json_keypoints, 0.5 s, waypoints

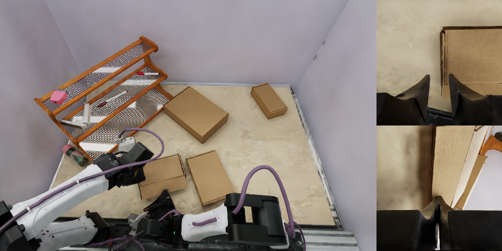R 151 92 42, 77 39 -51, 45 24 86, 0. L 196 202 89, 47 15 -87, 30 -96 0, 27. Camera -89 -3 856, 56 1 -83, 3 -100 0
{"right": {"points": [59.1, 45.7, 103.8, 146.4, 89.5, 33.5, 155.5, 94.3, 50.6]}, "left": {"points": [139.4, 183.7, 192.8, 203.3, 179.2, 88.6, 189.3, 224.5, 88.9]}}

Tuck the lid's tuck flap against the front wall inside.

{"right": {"points": [60.9, 46.0, 100.5, 148.2, 88.7, 29.5, 157.3, 93.8, 46.5]}, "left": {"points": [139.4, 183.7, 192.9, 203.3, 179.1, 88.7, 189.3, 224.6, 88.9]}}
